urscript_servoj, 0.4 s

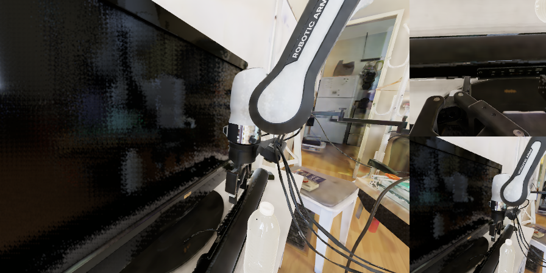R joints 6 33 -11 -129 17 162 0, 65 517 125, 0 0 -100, -95 32 0, 82. Camera -347 527 403, 94 22 -24, 24 -97 3
servoj([0.1004, 0.5685, -0.1926, -2.2597, 0.2990, 2.8250, -0.0031])
rq_move(18)

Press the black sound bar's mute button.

servoj([0.1213, 0.6297, -0.1977, -2.1700, 0.2824, 2.7927, 0.0167])
rq_move(17)
